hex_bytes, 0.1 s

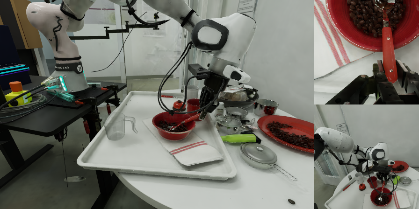R 170 279 527, -26 96 0, -1 0 100, 19. Camera 362, 0 41 91, 100 0 0

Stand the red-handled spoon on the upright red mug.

7FC8037A1800800800FEE
